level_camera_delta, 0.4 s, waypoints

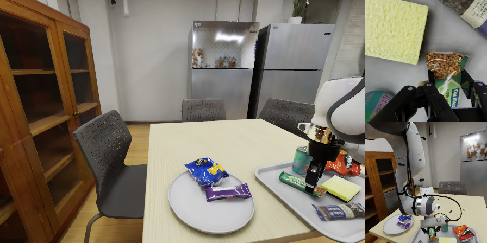R 426 365 427, 1 100 0, -76 0 -65, 38. Camera 394, 0 32 95, 100 0 0

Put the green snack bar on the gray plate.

R498505503500500500462
